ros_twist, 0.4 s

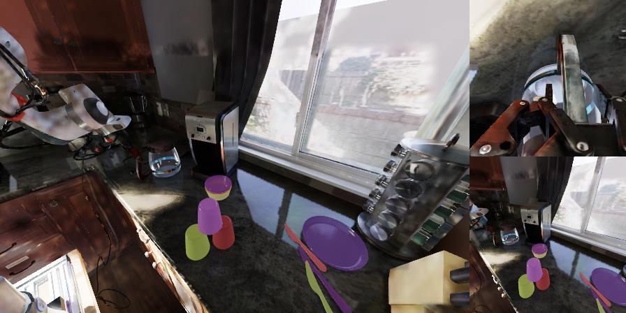R 416 371 134, 36 0 -93, -1 100 0, 52. Camera 218 -415 504, 67 57 -48, 65 -76 0

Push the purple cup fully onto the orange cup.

twist: {linear: {x: 0.001, y: 0.000, z: 0.000}, angular: {x: 0.00, y: 0.00, z: 0.00}}
gripper: {position: 0.053}
